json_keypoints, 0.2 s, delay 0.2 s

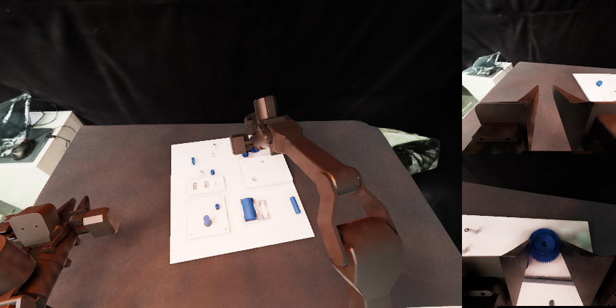R 595 -119 32, 58 13 -81, 21 -98 0, 46. L 340 313 138, 93 18 -31, 19 -98 0, 23. Camera 164 -24 556, 59 -2 -81, -2 -100 1
{"right": {"points": [525.6, -133.6, 129.2, 587.6, -86.1, 32.3, 601.7, -150.9, 32.2]}, "left": {"points": [228.0, 291.7, 175.1, 344.2, 291.8, 138.2, 336.2, 334.2, 138.3]}}

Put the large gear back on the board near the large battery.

{"right": {"points": [524.9, -133.7, 142.6, 588.9, -92.6, 46.1, 600.0, -143.5, 45.9]}, "left": {"points": [228.0, 291.9, 175.1, 344.1, 292.0, 137.9, 336.2, 334.3, 138.1]}}
